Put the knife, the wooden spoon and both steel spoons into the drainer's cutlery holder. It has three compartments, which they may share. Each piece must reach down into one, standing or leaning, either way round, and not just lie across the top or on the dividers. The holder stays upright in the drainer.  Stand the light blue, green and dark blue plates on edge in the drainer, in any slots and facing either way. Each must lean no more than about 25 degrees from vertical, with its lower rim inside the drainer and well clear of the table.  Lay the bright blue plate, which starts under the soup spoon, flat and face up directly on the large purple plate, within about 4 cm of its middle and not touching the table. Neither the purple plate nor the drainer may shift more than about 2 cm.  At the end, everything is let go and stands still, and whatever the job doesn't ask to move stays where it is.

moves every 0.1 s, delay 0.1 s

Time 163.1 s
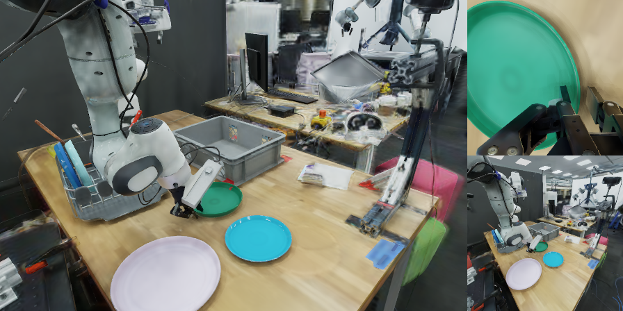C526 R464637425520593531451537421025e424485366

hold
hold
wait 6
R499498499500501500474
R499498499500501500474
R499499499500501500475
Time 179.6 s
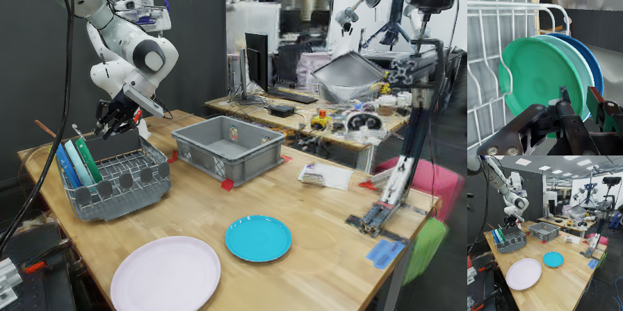C526 R391582454436569467445428458026e402477377

R537497478501509483500
R533497482501508485500
R536496480501508484500
R538498479501509482500
R532499482501508485500
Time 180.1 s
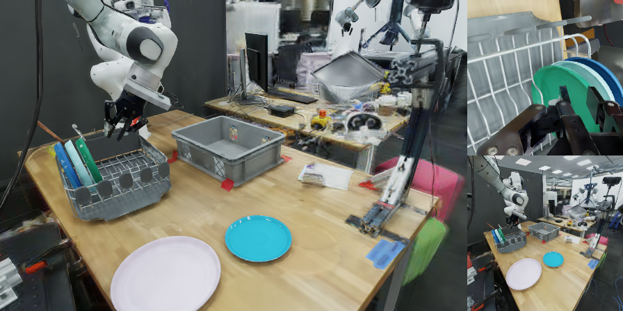C526 R404582448449582474427442463026e398467369

R534501481501508484495
R537503480501509482495
R531503484501507485495
R533505482501508484500
R536507481501509483500
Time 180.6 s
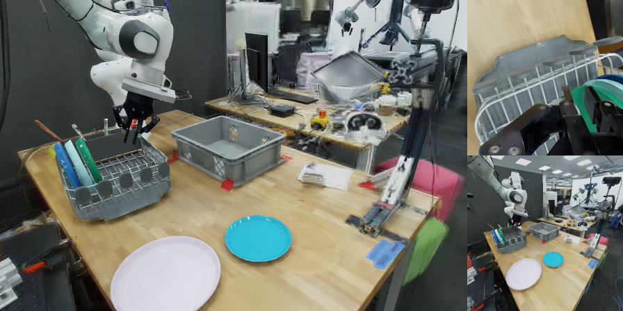C526 R417584442465591480413460470021e394461362

R530506485501508485500
R532508483501508484500
R534509482501509482500
R529508485501507485500
R530510484501508484500
